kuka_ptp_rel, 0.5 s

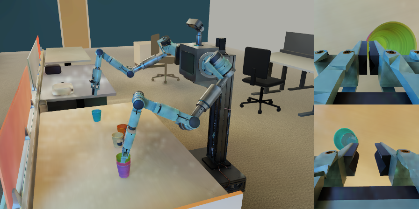R joints 148 -69 -68 -65 17 116 -22, 736 -432 204, 22 17 -96, 29 -95 -10, 25. L joints 42 69 -87 -68 -37 100 0, 718 504 124, 22 -18 -96, -27 -96 11, 3. Torso joints 610. Base. Head 0 51. Camera 973 1741 884, -32 -88 -34, -94 34 0

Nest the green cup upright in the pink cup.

R: GRIP(26.3)
L: PTP_REL {A1 0.20, A2 0.05, A3 -0.14, A4 0.04, A5 0.10, A6 -0.31, A7 0.02}
L: GRIP(26.4)
